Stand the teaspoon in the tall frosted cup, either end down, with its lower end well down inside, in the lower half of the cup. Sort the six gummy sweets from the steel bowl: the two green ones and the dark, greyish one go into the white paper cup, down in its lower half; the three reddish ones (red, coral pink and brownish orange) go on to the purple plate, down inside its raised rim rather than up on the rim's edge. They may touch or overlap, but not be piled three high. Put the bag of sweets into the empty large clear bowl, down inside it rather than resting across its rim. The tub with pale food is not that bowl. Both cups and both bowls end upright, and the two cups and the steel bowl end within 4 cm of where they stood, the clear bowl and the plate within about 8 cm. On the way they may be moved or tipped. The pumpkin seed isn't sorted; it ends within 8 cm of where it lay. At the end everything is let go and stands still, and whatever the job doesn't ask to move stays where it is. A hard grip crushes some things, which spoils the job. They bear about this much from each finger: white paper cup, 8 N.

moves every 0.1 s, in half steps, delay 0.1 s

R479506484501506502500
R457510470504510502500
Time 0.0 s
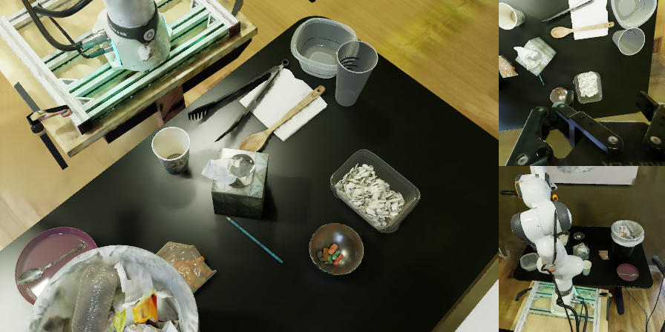C564 R529674417508599492583498556088e418606481

R434514455505516504500
R418516443505520504500
R409516444505522504500
R406518446505520504500
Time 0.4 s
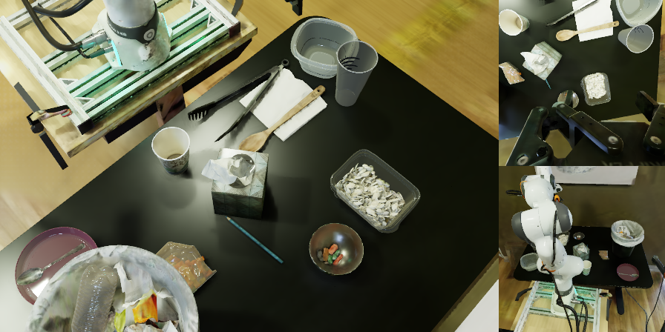C564 R522677410507600494587497549088e418606481

R405520449505520504500
R406524450505518504500
R409528451506518506500
R411532450506518506500
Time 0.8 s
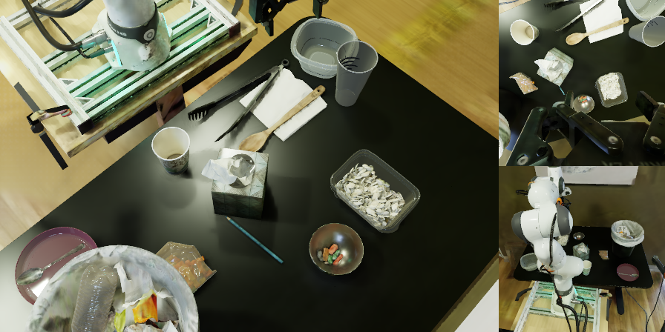C564 R511681401505600497592497539088e416606482

R413534449506518506500
R414536448503518505500
R417538449503518505500
R420542447504518502500
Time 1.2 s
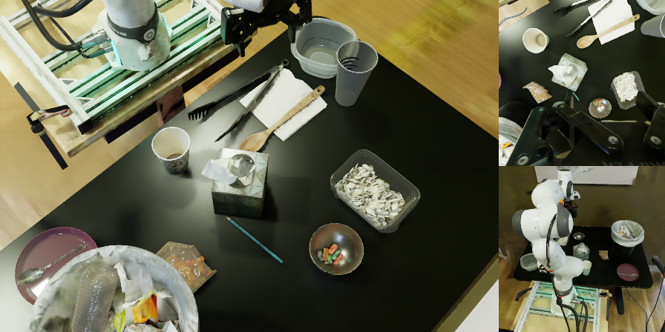C564 R499686394502600501596497529088e416606481

R424544445504518502500
R426548441504518502500
R428550440504518502500
R430552439504518502500
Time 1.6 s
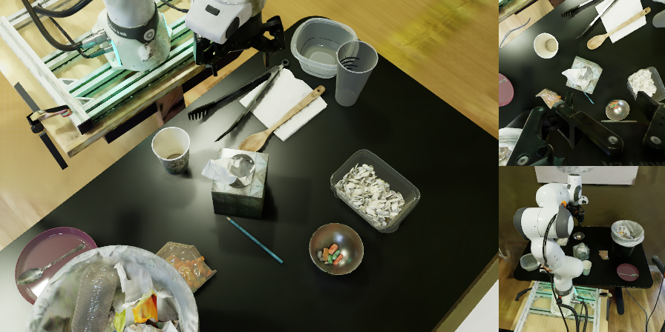C564 R488692387502600504598498518088e417606480

R430554439504518502500
R429554442504518502500
R427554443504518502500
R428554445503516501500
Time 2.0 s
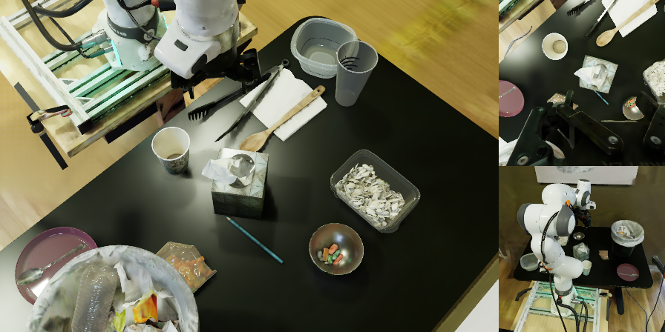C564 R476701379501600509600498506088e419605475

R428554445503516501460
R427554446504518502460
R427556446504518502461
R427556446504518502471
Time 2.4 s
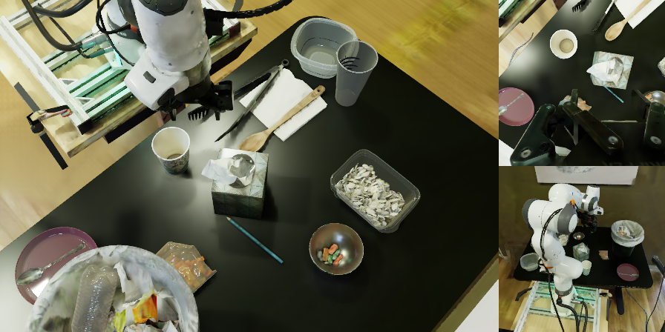C564 R468708373502599511600498497072e421604471

R426558448504518502480
R426558448504516502489
R426558448504516500500
R426556448504518500500
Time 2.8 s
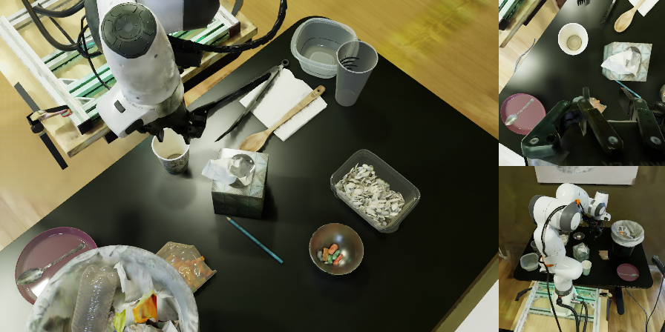C564 R456718366503599515599499486047e423604463

R426556448504518500500
R428554447504518500500
R431554445506518499500
R433554444505520497500
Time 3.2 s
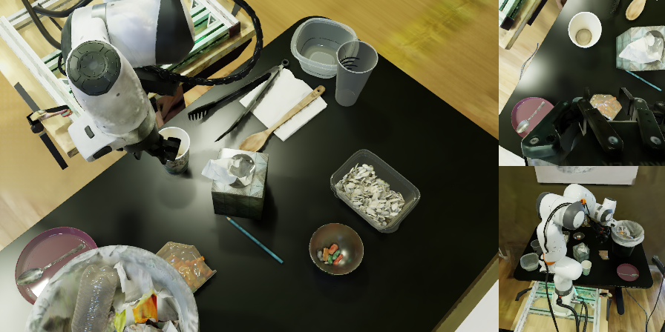C564 R445725362504598517597500477047e424605456

R433556444507520496500
R434558446506520494500
R432558447506520494500
R432558447504520495500
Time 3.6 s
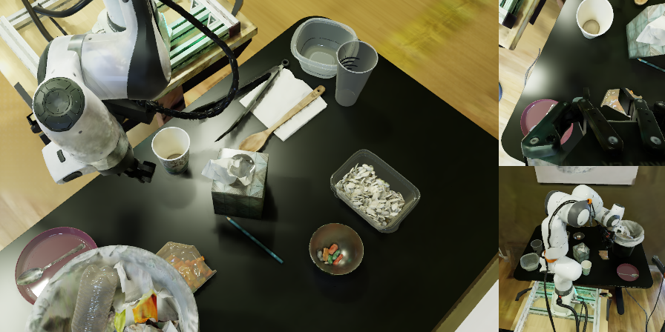C564 R435734357507598520595500467047e425607447

R431558445504520495500
R431560445504520495500
R429560446504520495500
R429560446504520495500
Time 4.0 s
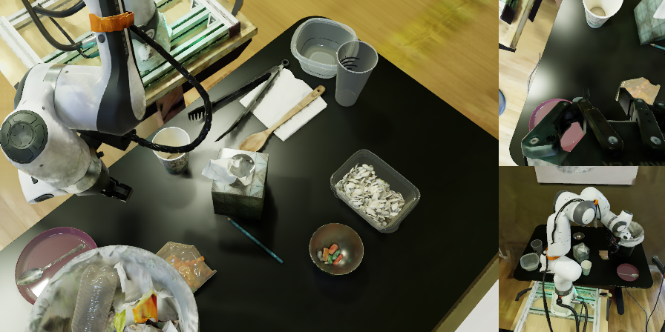C564 R423743352511597522590500456047e425611435

R428560447504520495500
R428560447504520495500
R425560447504520495500
R425560447504518495500
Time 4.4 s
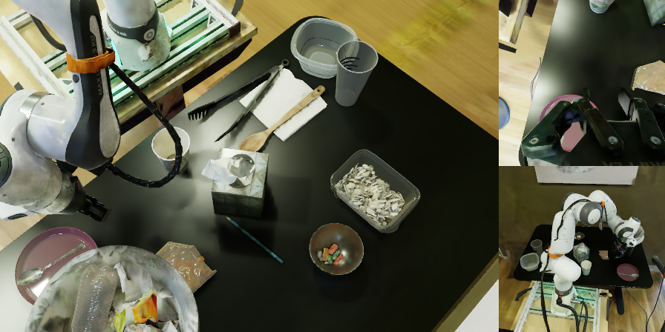C564 R414751348514596524586500448047e425615426

R425560447506518494500
R426560448506520494500
R424558449508520493500
R425554451507520492500
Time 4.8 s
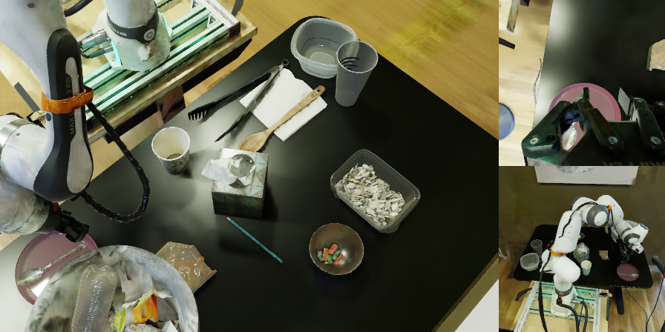C564 R403760342518595524580500440047e422622416

R425552451507520492500
R425550451507520492500
R424546449508518491500
R423544448507518489500
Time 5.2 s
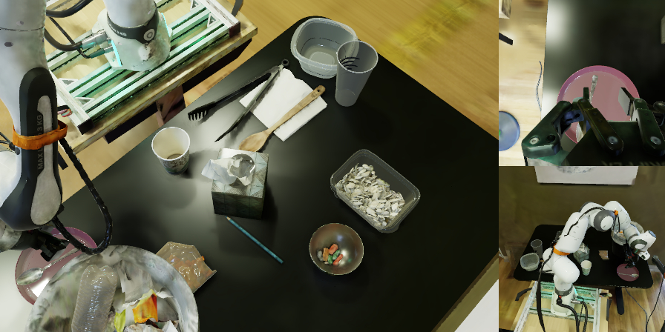C564 R390769337523594525572501431047e417632406

R447530457504512491500
R450528457504512491500
R458524460505512493500
R461520460504512491500
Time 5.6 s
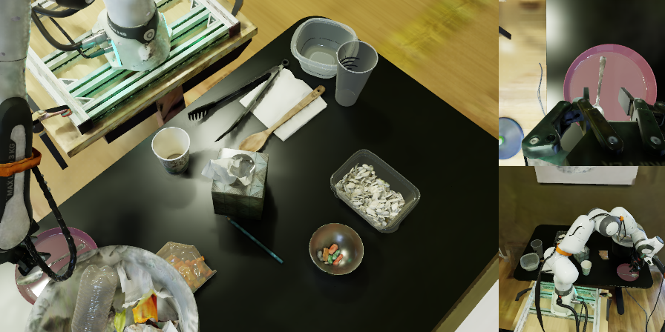C564 R381774333526593525567501426047e412640400

R469514467503510494500
R473512469503510494500
R478510474503510494500
R482506473503510494500
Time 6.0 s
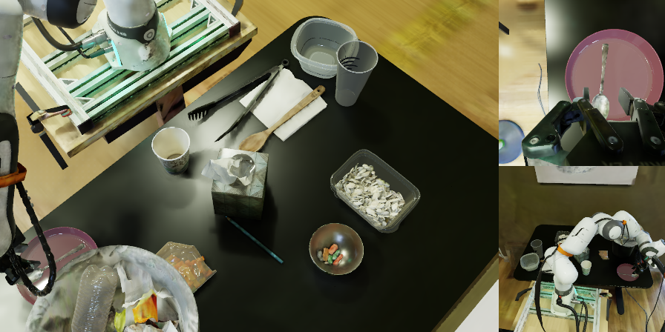C564 R376777330528593525565501424047e409646397

R483506475501510495500
R484504477501508495500
R487504478501508495500
R488502479503508494500
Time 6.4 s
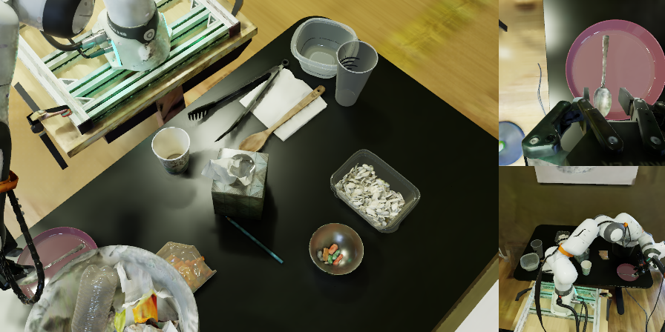C564 R373778329529592525563501423047e407649396

R491502480503508494500
R494500482501508495500
R498500485501506495500
R504496486501506495500
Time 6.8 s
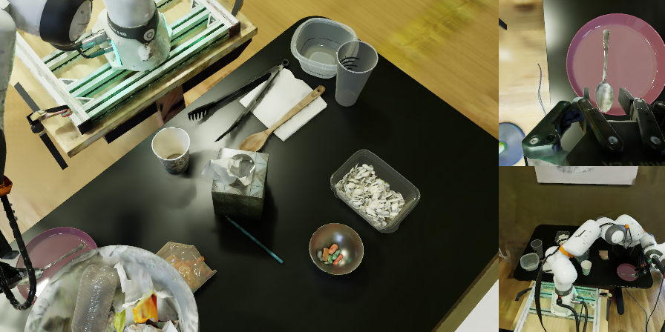C564 R371779327530592525562501422047e405651395

R505494488501506495500
R505494488501506495500
R505494488500506496500
R503494489
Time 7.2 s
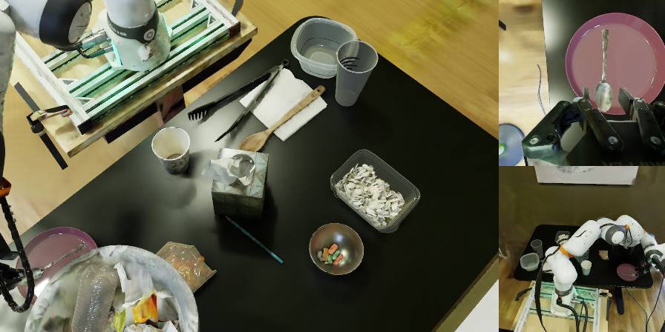C564 R371779327531592525561501421047e405652395

R501498495
R501500497
hold
hold
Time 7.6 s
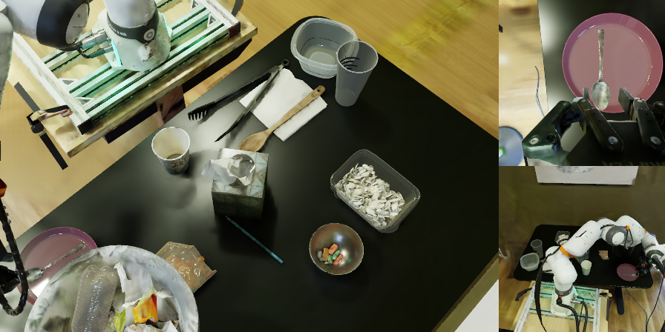C564 R371778326533591524560499420047e404653395

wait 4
R495516491501502502500
R490532483501504502500
R490532483
R497542490
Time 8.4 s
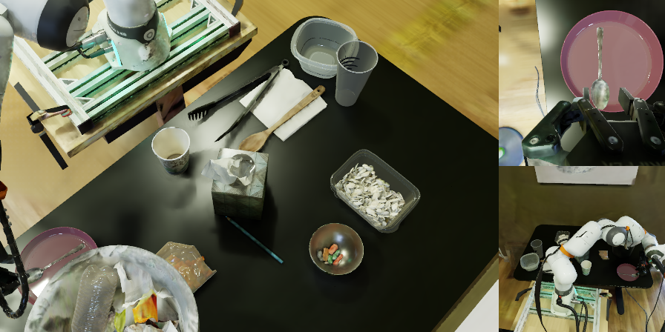C564 R371780325533591524559500419047e404654394

R503542498
R507540500
R504534500
R502530496
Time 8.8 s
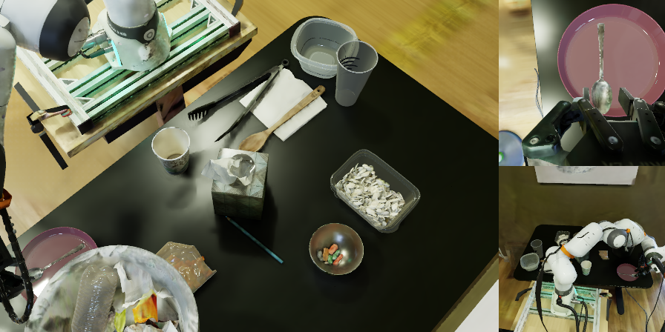C564 R372786326534591526559501419047e403658393

R497520495
R497520495
R497520495
R497518495
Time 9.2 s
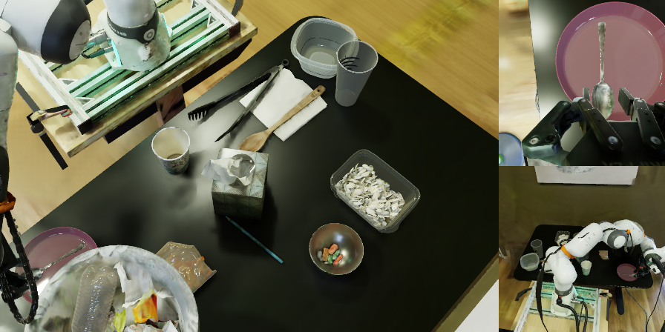C564 R373788326534590526558501419047e403660393

R500520496
R501522497
R499520498
R497516499
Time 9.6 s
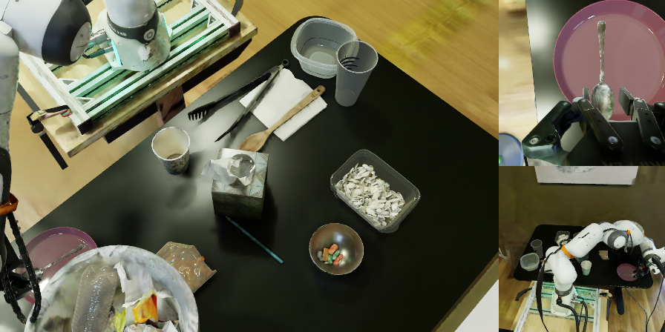C564 R374790326534590526558501419047e403660392

R496512498
R496508498
R495506496
R495506496
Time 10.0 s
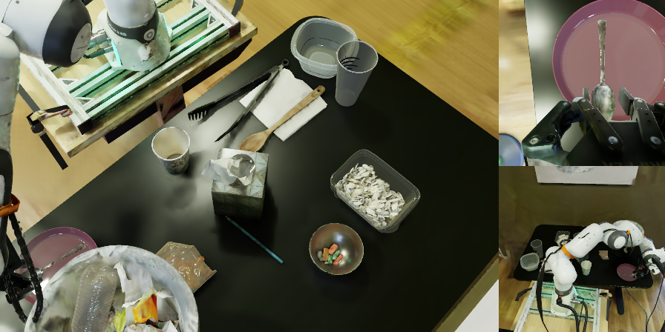C564 R374791326534591526558501419047e403661392

R497506499
R499504503
R500502504
R500500504
